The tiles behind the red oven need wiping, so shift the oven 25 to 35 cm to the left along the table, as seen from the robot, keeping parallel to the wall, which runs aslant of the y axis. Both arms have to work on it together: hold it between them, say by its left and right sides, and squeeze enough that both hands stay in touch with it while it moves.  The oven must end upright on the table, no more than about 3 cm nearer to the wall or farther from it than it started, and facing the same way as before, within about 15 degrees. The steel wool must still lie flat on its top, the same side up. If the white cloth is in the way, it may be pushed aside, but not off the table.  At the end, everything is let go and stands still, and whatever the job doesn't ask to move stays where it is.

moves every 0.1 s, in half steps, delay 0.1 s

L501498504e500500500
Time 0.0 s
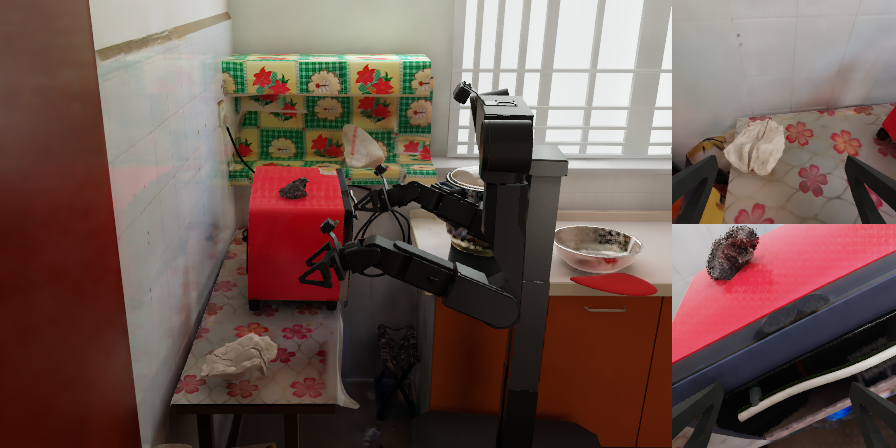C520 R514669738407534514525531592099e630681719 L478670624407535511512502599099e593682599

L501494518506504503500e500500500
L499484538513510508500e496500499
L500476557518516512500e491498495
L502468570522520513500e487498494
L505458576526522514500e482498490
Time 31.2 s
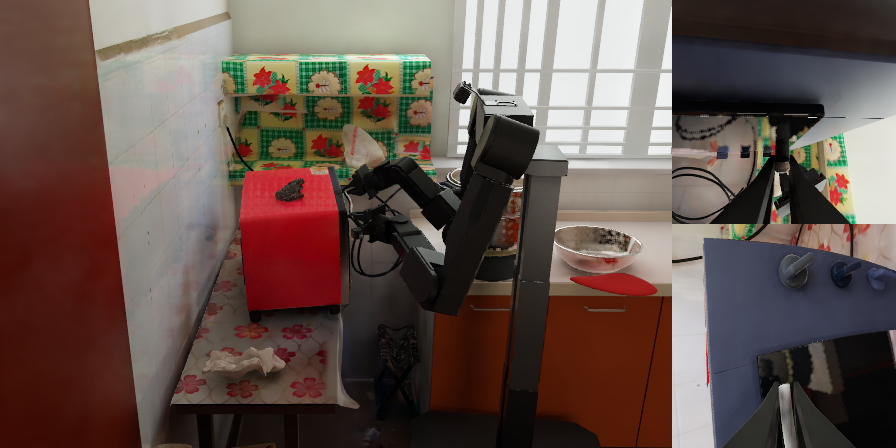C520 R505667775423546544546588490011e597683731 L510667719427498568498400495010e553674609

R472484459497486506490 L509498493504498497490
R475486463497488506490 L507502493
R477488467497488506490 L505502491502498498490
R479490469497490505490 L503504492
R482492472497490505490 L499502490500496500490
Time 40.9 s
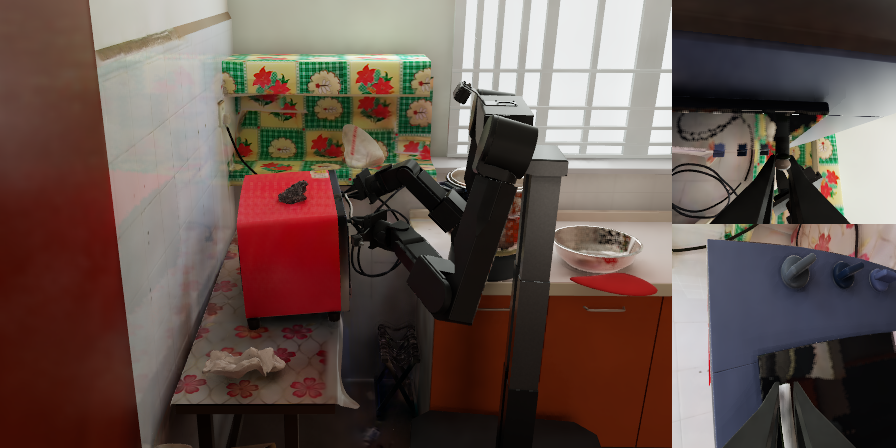C520 R505666763423544545545589490011e601683731 L510667707428496570498400492010e558674597

R448434418495476523490 L553472501512510498490
R448434416495476523490 L552472499512510498490
R448434416495476523490 L552472499512510498490
R448434416495474523490 L552472497510510499490
R448434416495474523490 L552474499510510499490
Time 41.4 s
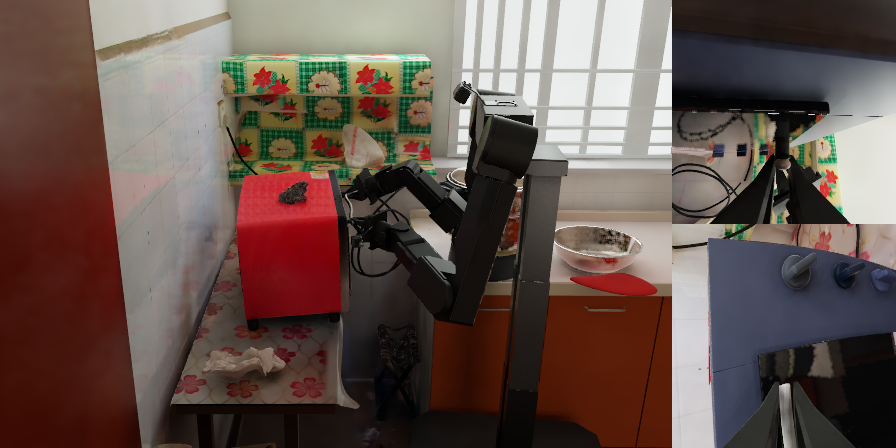C520 R505666761422544545545589491011e601683731 L510667705428496570498400492010e559674595

R448436416495476525490 L550474499512510498490
R448436418495476525490 L550474499512510498490
R448436416495476523490e465498495 L550474497510510499490
R448436416495476523490e463496497 L550474499510510499490
R448436418495474523490 L550474499510510499490e531508490
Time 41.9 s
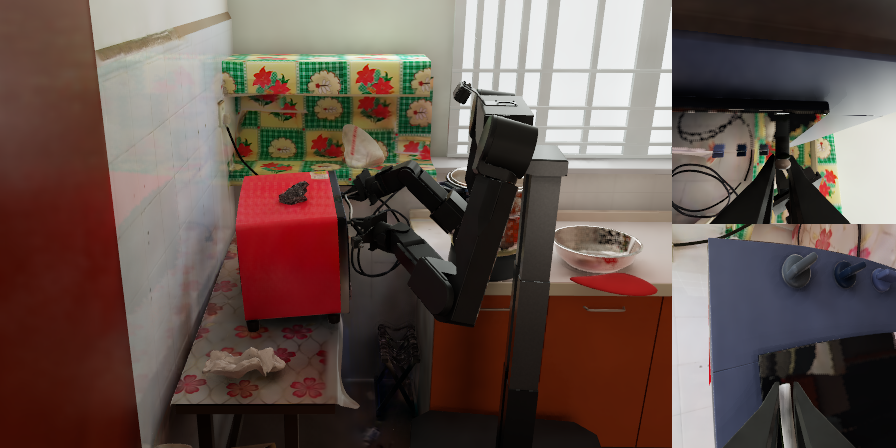C520 R505666759422544545545589491011e601683730 L510666703429495570498400492010e559674594

R450436418495476523490 L551474501512510496490e531510492
R450438418495476523490 L550476499512508496490
R500500500500500500490 L500500500500500500490
R500500500 L500500500500500500490
R497494506 L508502511
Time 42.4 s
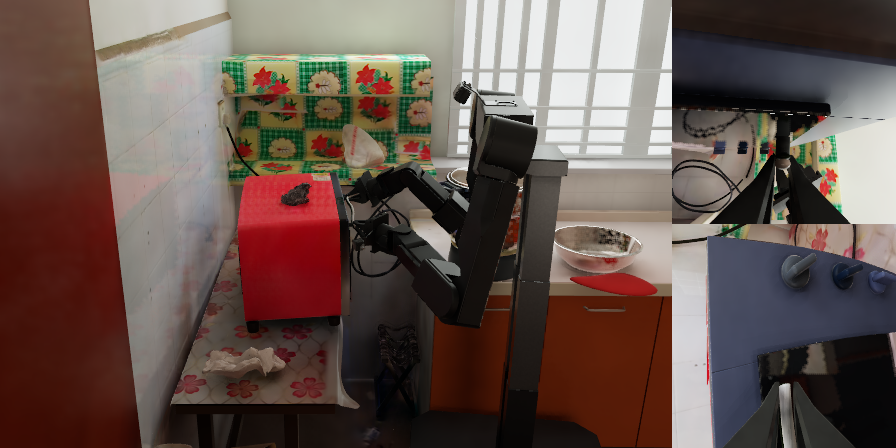C520 R506667759423545545546588491011e603683730 L511668702429497571497400492010e562674593

R495490505 L507500509
R492488503 L505496509
R490488501 L505496509
R490488501 L505496509
R490488501 L505496509502502500514
R490488501 L505494509502502500508
R490488501 L505494509502500500507
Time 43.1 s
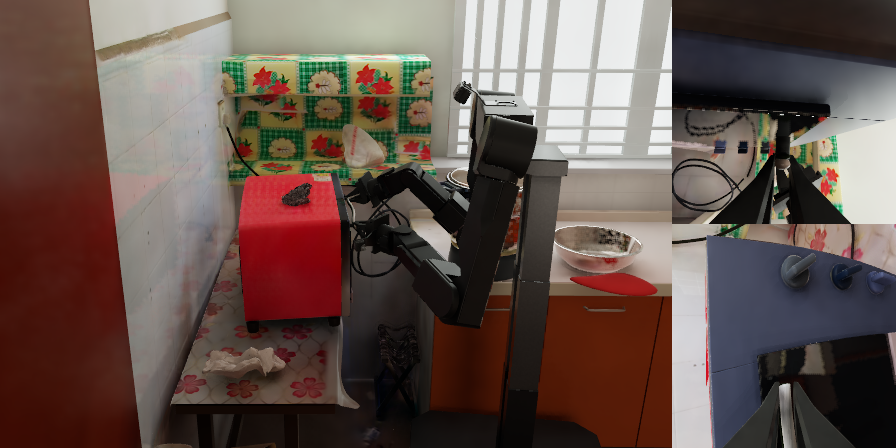C520 R507668759423546545547588491011e604683730 L512668703429497571496400492014e562674593

R484482500501498506490 L505496507
R482480501501496506490 L505496507
R482478503501498506490 L505496505
R482478503501498508490 L501496504500496500500
R482478501501498508490 L497496505502492500500
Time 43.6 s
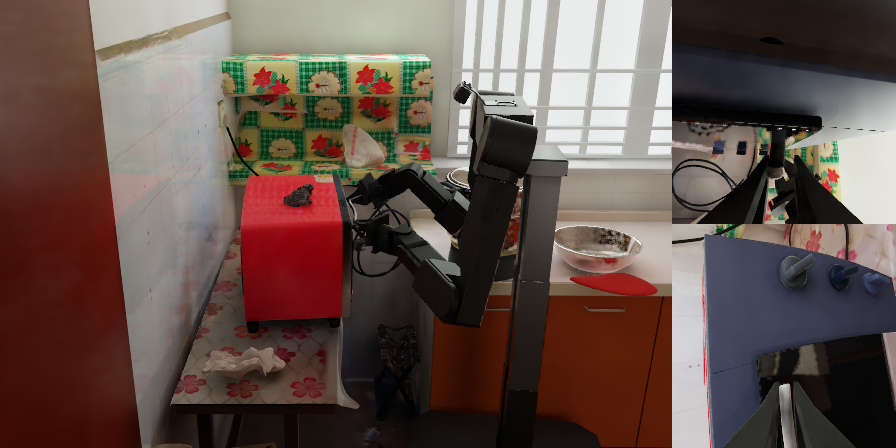C520 R508669759424547545548587491011e605683730 L511669703429498570496400493018e562675594

R482478501501498508490 L497496505502490500500
R482478501501498508490 L494496503502488500500
R482478501501498508490 L496496501502492500500
R482478501501498508490 L498494498
R482478501501498508490 L500494498
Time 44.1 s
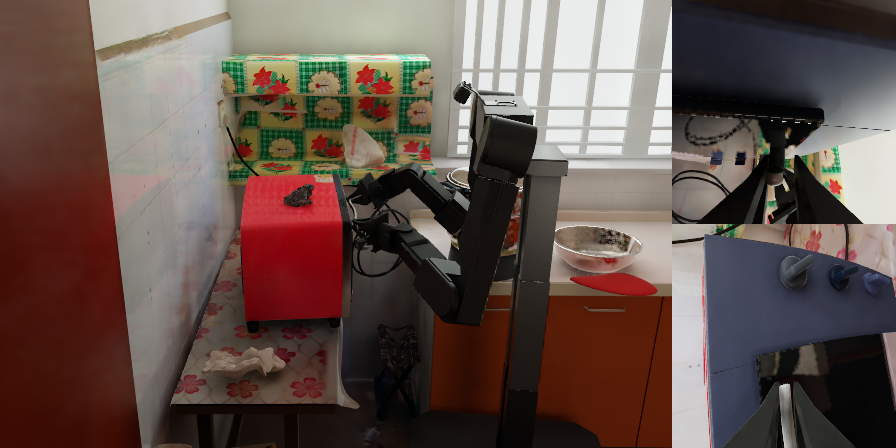C520 R508669759424547545548587491011e605683730 L510669704424498565497400493018e563676597

R482478503501498508490 L500494498
R482478501501498508490 L500494498
R482478501501498508490 L500494498
R482478501501498508490 L499494496
R482478501501498508490 L500494498
R482478501501498508490 L500494498
R482478501501498508490 L500494498
R482478501501498508490 L500494498
R482478501501498508490 L500494498
R482478501501498508490 L500494498
R486482502501498506490 L503500504502500500481
R492488503501498504490 L507506509502502500481
R483474492499494508490 L512490512504502501490
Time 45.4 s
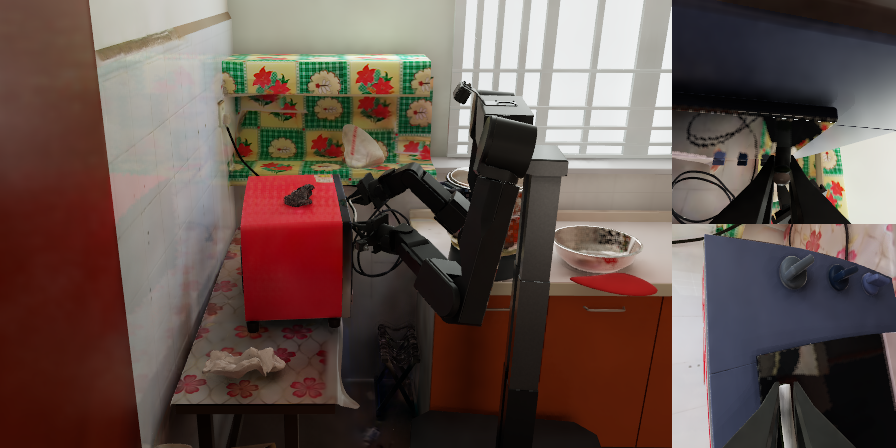C520 R508669759424547545548587491011e605683730 L510670704424499565496400493010e563676597

R471462484500490512490 L516482514506504501490
R464450475499488518490 L522474515508506501490
R457440466499486520490 L527468516510508503490
R454432460497484523490 L529462518512508502490
R449426455498482527490 L533456520514508502490
R447422451498482527490 L533454518514510502490
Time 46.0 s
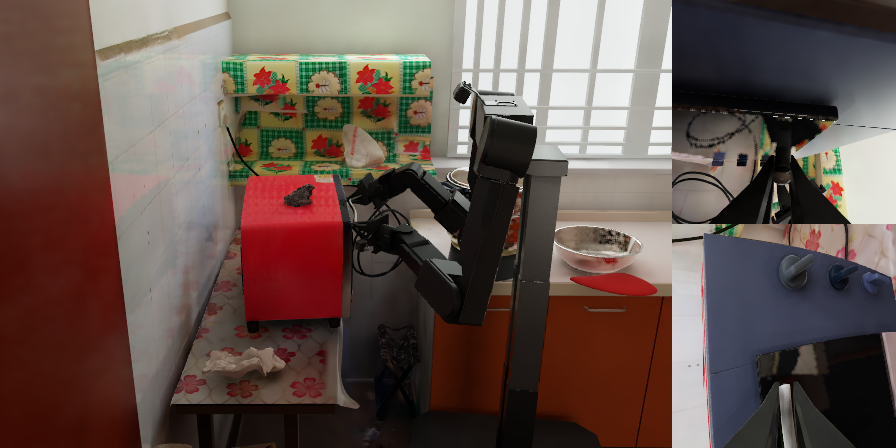C520 R508669759424547544548587491011e605683731 L510670704423498564497400493010e564676597

R446418447498480529490 L537452519515510504490
R446418445498480529490 L539454519515510504490
R446418443498480529490 L541454520514510502490
R448420443498480527490 L541454518514512502490
R447420441498480527490 L543456518514512502490
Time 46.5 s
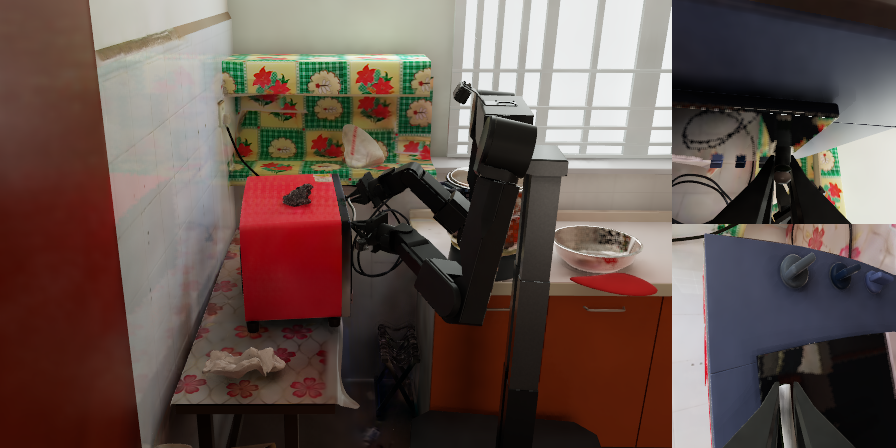C520 R507668758423546544547588491011e604683731 L510669704423497563497400492010e564676597

R447420439498480527490 L542456514514512502490
R449422437498480527490 L542458512514512502490
R448422435498480527490 L542458510514512502490
R450424432498480527490e462496501 L542460508512512502490
R450424430498480527490e462496501 L541460506512512502490
R450426430498478527490 L541462506512512502490
R452428430497478525490 L543464506512512500490
R452430430495478525490 L543466506512512500490
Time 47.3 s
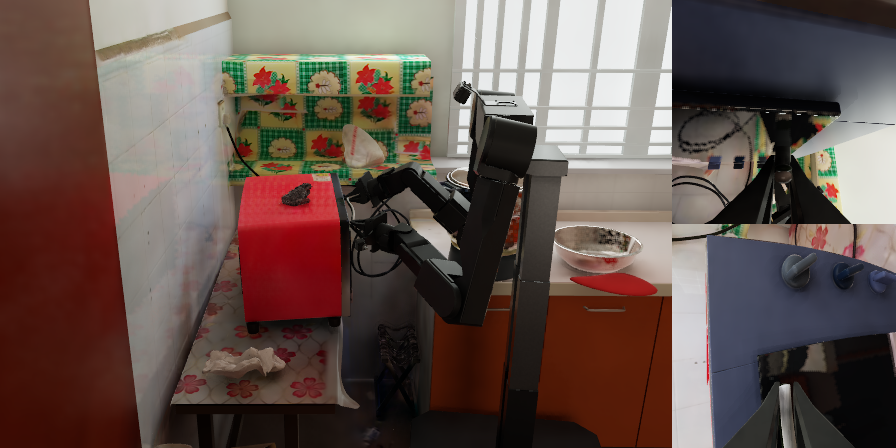C520 R506667757422545544546588491011e604683731 L509668703423496563498400491011e564676596

R454432430495478525490 L543466504510512503490
R454434430495478525490 L543468504510512501490
R453434428495478523490 L543470504510512501490
R455436427495478523490 L543470504510510501490
R455436427495478523490 L543472504510510501490
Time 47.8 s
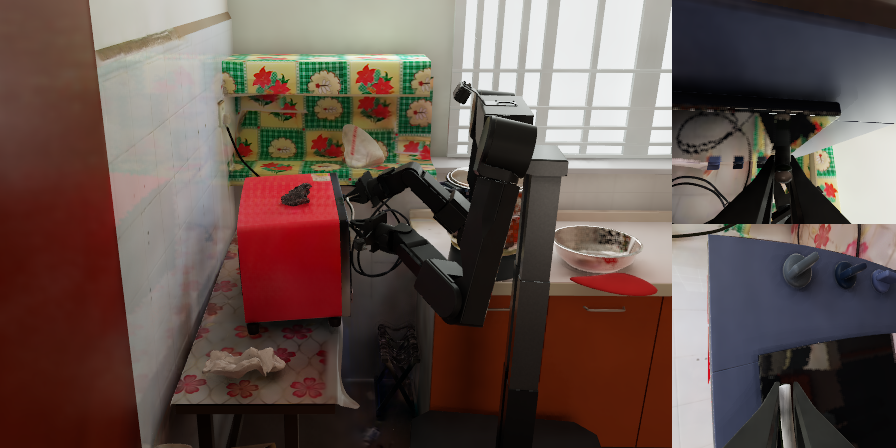C520 R506667756422544544546589492010e604683731 L509667701423495563498400491010e564676595

R455438427495480523490 L543472502510512501490
R455438426495480523490 L543474502510512501490
R457440425495478523490 L542474500510510501490
R457442425495478521490e469498498 L543476502510510499490
R500500500500500500490 L500500500500500500490
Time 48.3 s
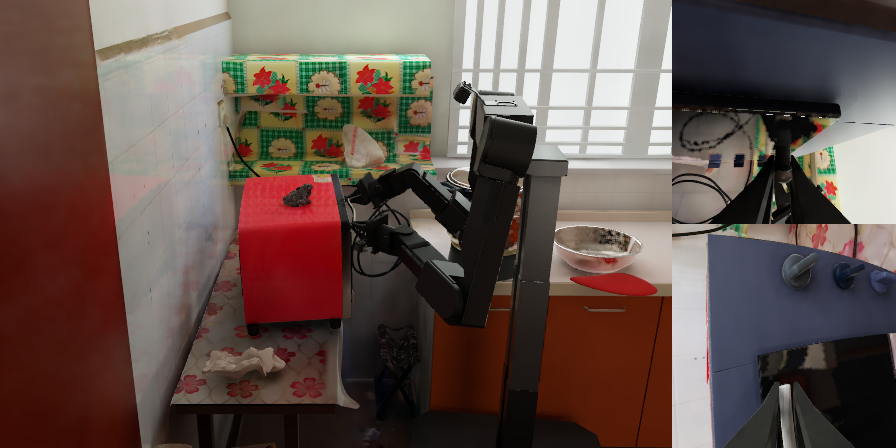C520 R508668755423545544547588492010e605683731 L510669700424496564497400491011e564675593

R500500500 L500500500500500500490
R497494506 L508502511
R496492503 L508500511
R492488503 L506498511
R492488503 L504496512
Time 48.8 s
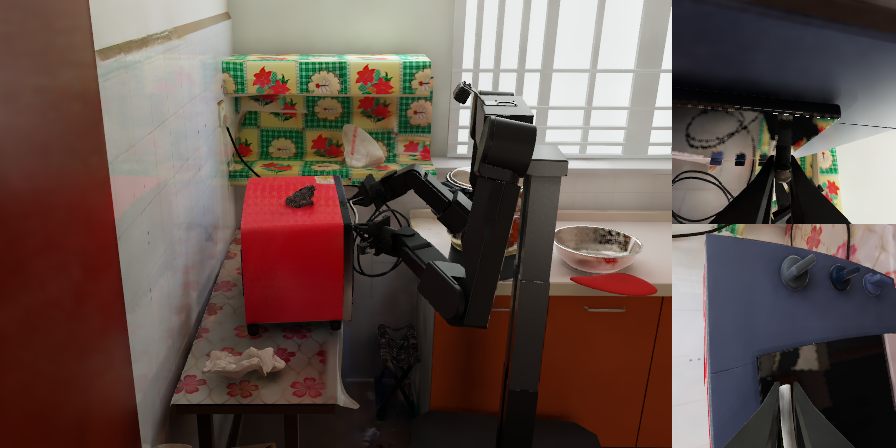C520 R509669755423546544548587492010e606683731 L511670700423497564496400492011e565676593

R492488503 L504496512
R485478494499496508490 L508488511504504501490
R476468485498494512490 L512478514506504501490
R471460478498490514490 L514472514508504503490
R464450473497488519490 L518464516510506503490
R459444467497486521490 L520458515513508504490
R456438462497486521490 L523452517515508504490
R454436458497484523490 L524450515515508504490
R451432456495484525490 L526446514515508504490
R453434454495484523490 L528448514515508504490
R453434454495484523490 L529446516515508506490
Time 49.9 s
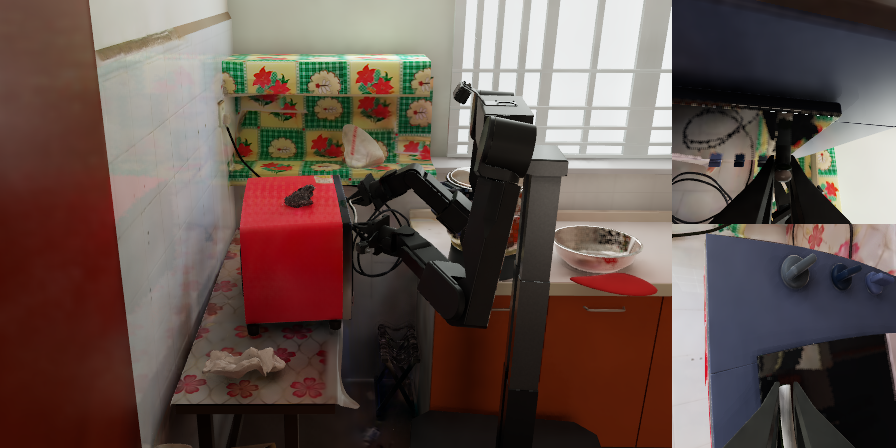C520 R508669755423546544547588492010e606683731 L511669700423497564497400491011e565676594

R453432452497484523490 L528448514515508506490
R455434450497484523490 L530448512515510504490
R454434448495482523490 L530450510515510504490
R454436446495482523490 L529450508515510506490
R454436444497484523490 L529450504513510506490
R455436442497484523490 L529452502513510504490
R455438440495482523490e465498499 L528452500513510504490
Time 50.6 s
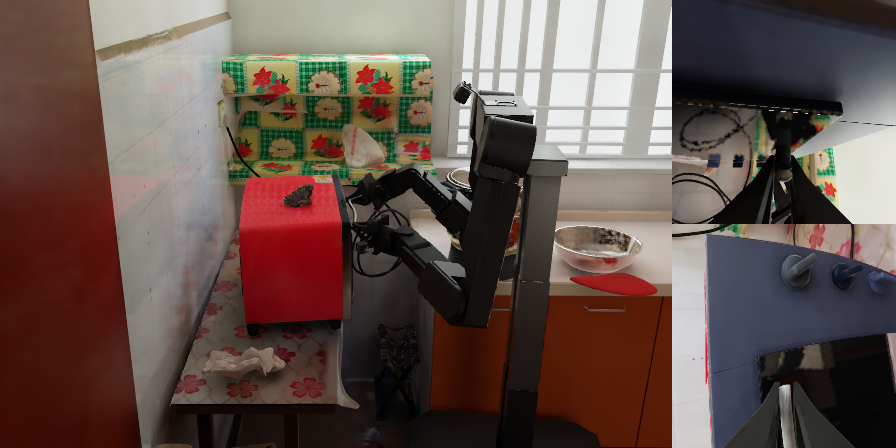C520 R507668754423545544547588492010e605683731 L510668700423496564497401490011e565676593

R455438438495482523490e465498499 L528452500513510506490
R455440438495482523490 L528454500513510504490
R457442437495480521490 L528456500511510505490
R457442437495480521490 L528456500511508505490
R457442437495482521490 L530456498511510505490
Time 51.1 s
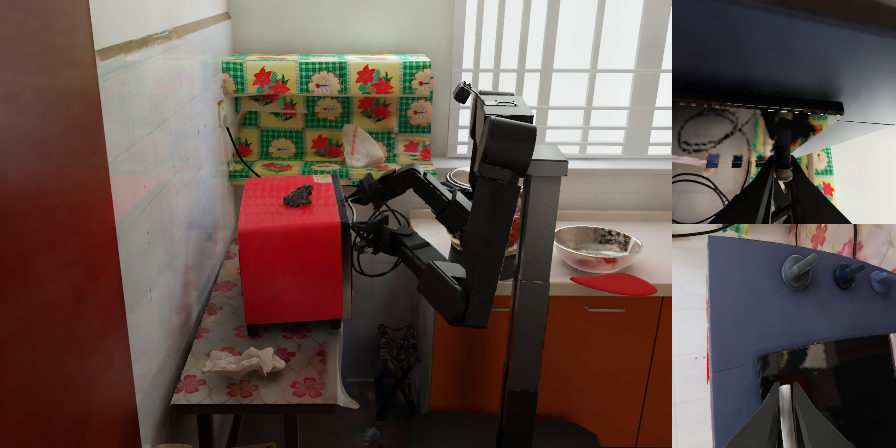C520 R507667753422544545546588492010e605683732 L510668699423496564497401489011e565675592

R457444435495482521490 L530458498511510505490
R456444433495480521490 L528458496511510505490
R456446433495480521490 L528458498511510505490
R458446433493482519490 L528460496511508505490
R458448433493482519490 L530460496511508505490
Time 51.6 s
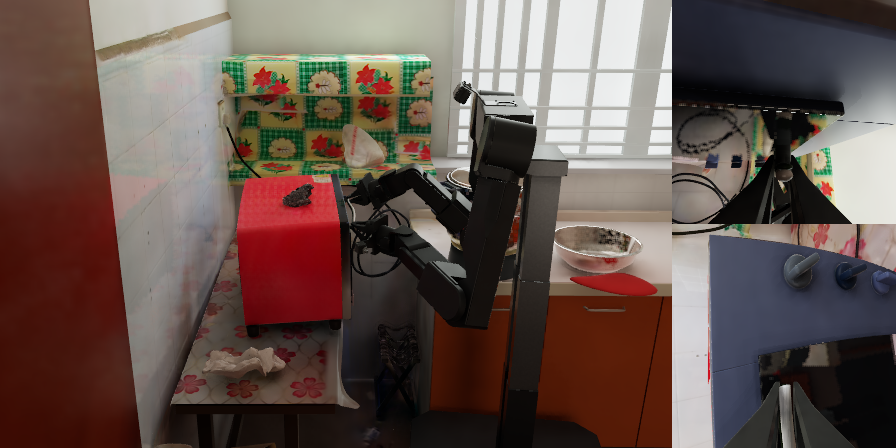C520 R507667752422544545545589493010e605683731 L509667697423495564497401489011e565675591

R458448433493482519490e467498495 L528462496511508505490
R458448433495482519490e467498499 L526460496511510505490
R459448435495480519490 L526460496511510505490
R459450435495480519490 L526462498509508505490
R459452435495480519490 L528462498510508503490
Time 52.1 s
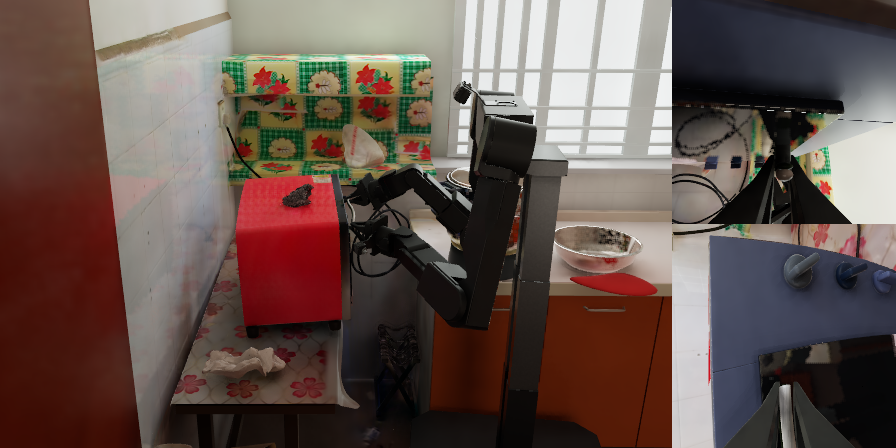C520 R507666751422544545545589492010e604683731 L509667696424494564498401489011e565674589

R458452433495480519490 L526462496510508503490
R458452431492480517490 L526462496509508505490
R460454433492480517490 L525464494509508505490
R458454431492480517490 L525464494508510503490
R460454431492480517490 L525466494508508503490
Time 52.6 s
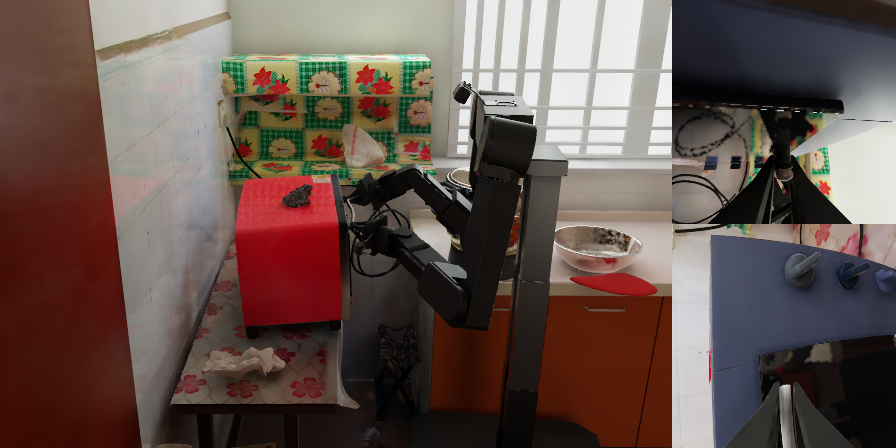C520 R506666749422543545545589493010e604683731 L509666695424494564498401489011e565674588

R460454429492480517490 L525464492509508505490e510498484
R458456431492482517490 L525466494509508505490
R458456429492482517490 L527468494508508503490
R460456429492480517490e467498495 L527468494508506503490
R460454429492480517490e467498499 L527470494508508503490
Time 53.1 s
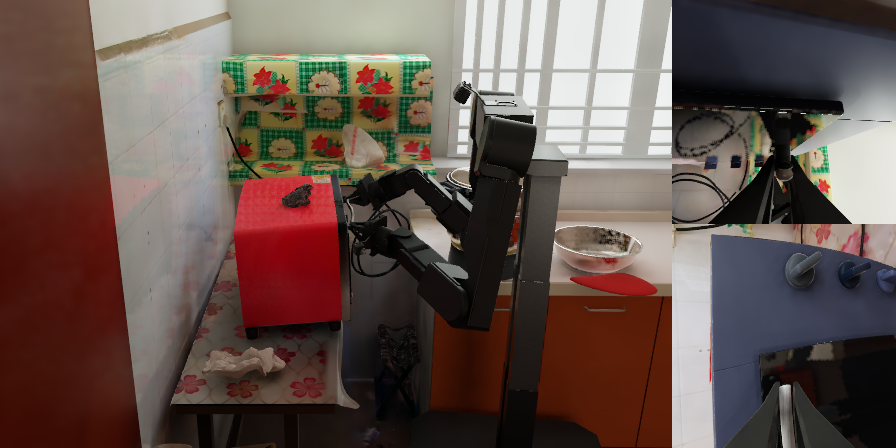C520 R506666748422543545544589493010e604683730 L508666693424494565498401489011e566674587

R460456429492480517490 L527470494510508503490
R500500500500500500490 L500500500500500500490
R500500500500500500490 L500500500
R499498506 L505498509
R497496506 L503496510
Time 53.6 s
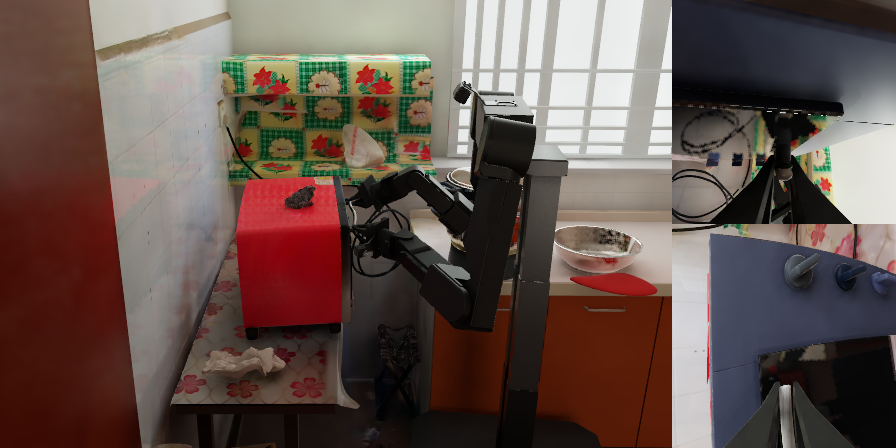C520 R508668748423544545546588493010e606683730 L510668693425496566497401490011e567674586

R494492503 L501494510
R492492503 L499492508
R492492503 L499492508
R485484492499496506490 L505488509504504499490
R480478485497492508490 L510482511506506501490
R475472477495490511490 L514476512506506501490
R470466470496488513490 L518474512508506503490
R465460465494488515490 L520470513508508503490
R462456461494486517490 L524468515510508501490
R459454455494484517490 L524464515510508503490
R457450452493484519490 L526460514512508502490
R457450452493482519490 L526460514512508502490
R457450450493482519490 L528460514512508502490
R457450450493482519490 L528462512512508502490
R456450448493482519490 L528462510512508502490
R456450446493482519490 L527462508512508502490
R457452441493482519490 L525462505510508503490
R457452439492482517490 L525462503510508503490
R457452435492482517490e464498501 L524462499510508503490e513500492
R456452433492482517490e464498501 L524464497510508503490e515500490
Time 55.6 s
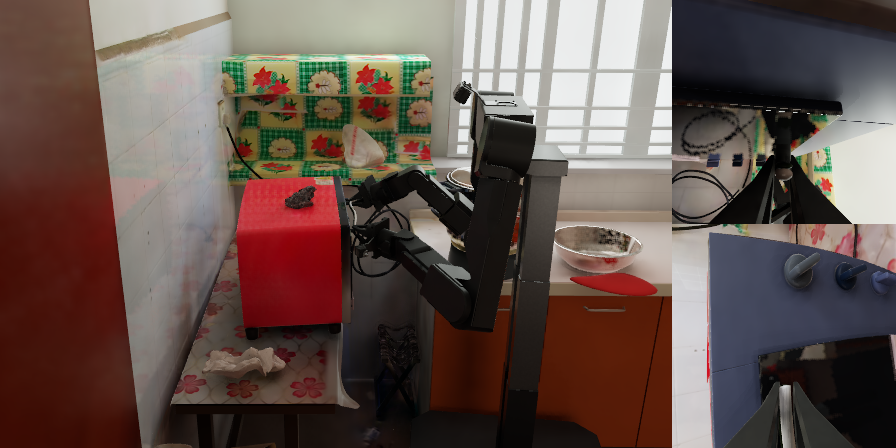C520 R508667748422544545546589492010e606683731 L510668693425495566497401490011e567674586

R458456431494480517490 L526464496510508503490
R460458433492480517490 L528468496510508503490
R460460431492480517490 L527468494510508503490
R462462429492480515490 L527470492510506503490
R463462426492480515490 L527470492508506503490
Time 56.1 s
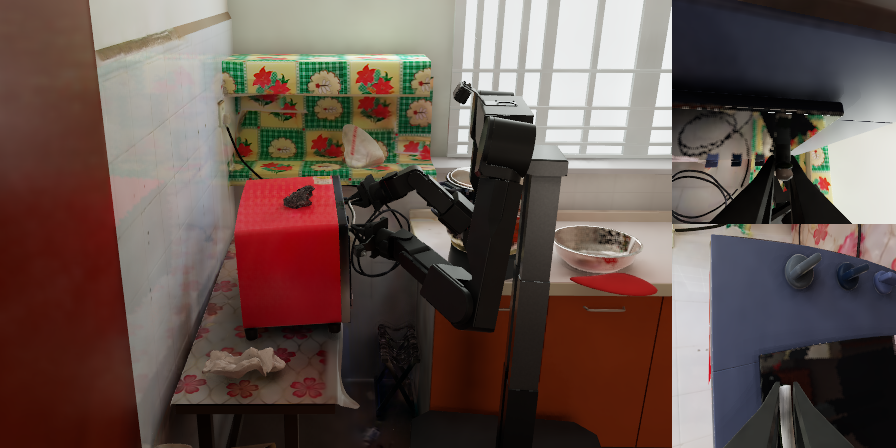C520 R507666747422543546545589493010e605683731 L509667692425494566498401489011e568674585

R463462426492480515490 L529472492508508501490
R463464424492480515490 L529472490508508501490
R463464424490480516490 L529472490508506503490
R463466424490480514490 L529474490508506503490
R463466426490480514490e471500492 L529476490508508501490
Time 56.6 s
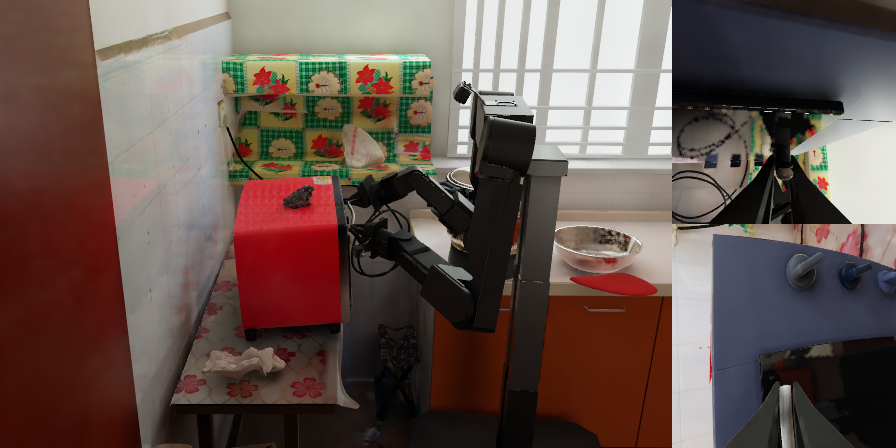C520 R507666745422542546544589493010e605683731 L509666690425494566498401488011e568673584

R463466424490480514490e471500494 L529476490508508501490
R463468424492478513490 L527476490508506501490e522500485
R461468427492478513490 L527476492508506501490e522500487
R461468427492478513490 L529478492508506499490
R462468429492478513490 L527478492506506501490
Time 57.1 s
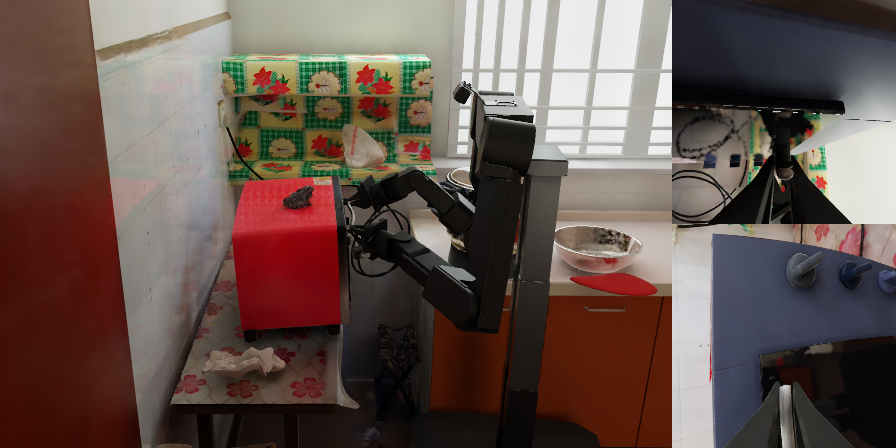C520 R507666743422542546544589493010e605683731 L508666688426493567498401488011e569673582

R463470426490478514490 L529480490506506501490
R463470424490478514490 L529480490506506501490
R463470422490480514491 L529480488506506501490
R463470422490480514491 L529482488506508499490
R500500500500500500490 L500500500500500500490
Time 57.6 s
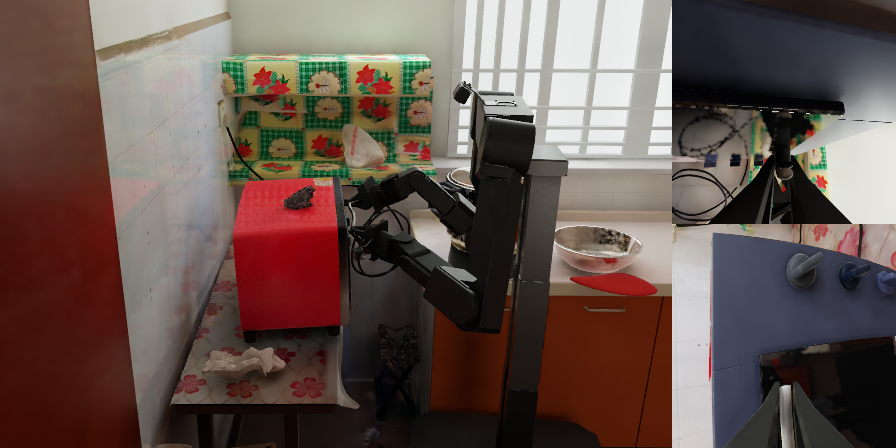C520 R508667743422543546545589493010e606683731 L509667687426494567497401488011e570673582

R500500500 L500500500500500500490
R497496506 L507502509
R497496505 L505500509
R495494505 L503498510
R494494503 L503498510
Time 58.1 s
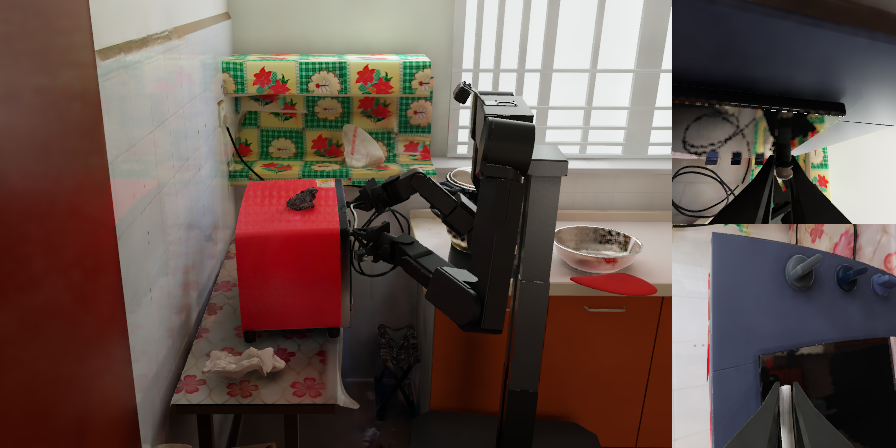C520 R509668742423544547546589493010e607683730 L510668687426495567496401488011e571673581

R494494503 L503498510
R489486493497494506490 L510494511502504500490
R484480484495492509490 L518490512504504501490
R481474476495492511490 L522488513506506501490
R478468471494490515490 L528484514508506501490
R475462465494488517490 L530482514508508501490
R472460459494486517490 L534478515510508501490
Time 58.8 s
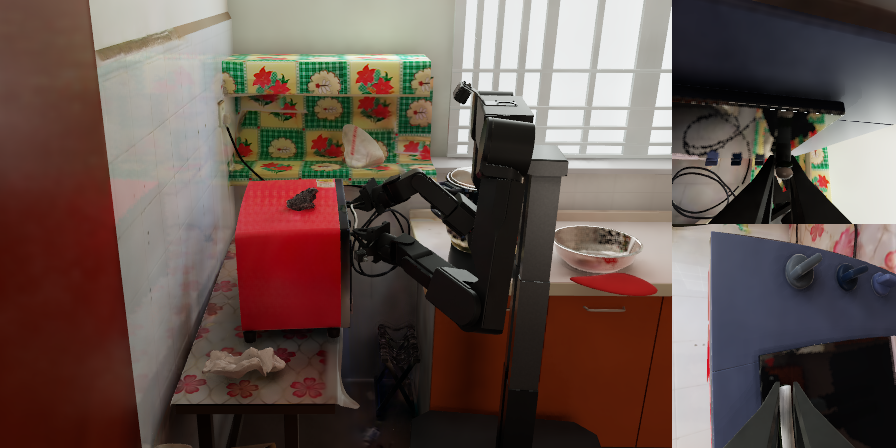C520 R509668742422543546545589493010e608683731 L510669687426495567497401489011e571673581

R472458458492484517490 L536478515510508501490
R471456454493484519490 L541478516510510501490
R471456452493484519490 L543478518510510501490
R471458452493484519490 L545480518510510501490
R471456450492484517491 L543480516510510501490
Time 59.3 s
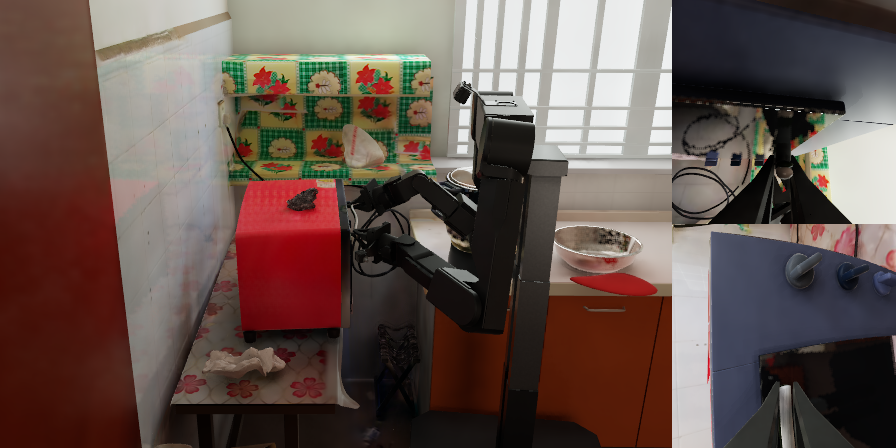C520 R509668742422542546544589493010e609683731 L511669687426494567497401488011e571673581

R470456448492484517490 L542478514510510499490
R468454444492484517491e472500504 L540478511510510499490
R468454442492484517491e472500502 L540478509510510499490
R467454440494482517490 L539476507510510501490
R467454438492482517490 L539476503510510501490
